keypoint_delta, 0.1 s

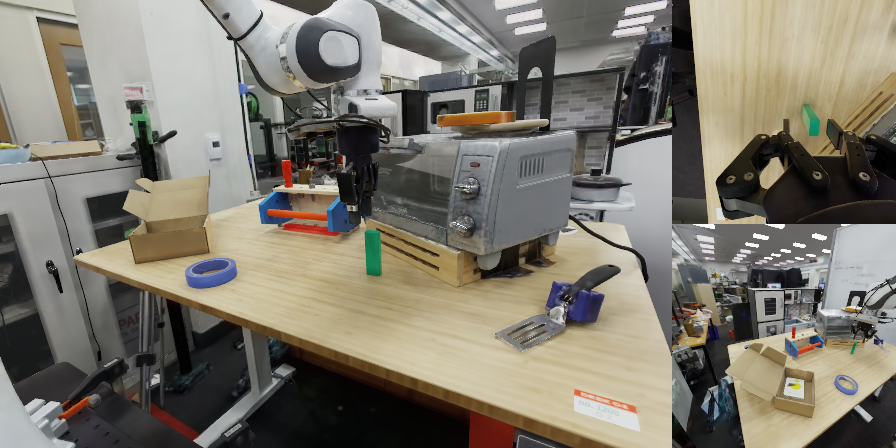R 34 174 636, -2 100 0, 44 1 90, 48. Camera 299, -2 28 96, 100 7 0

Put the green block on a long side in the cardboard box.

R520516510507501505505500495
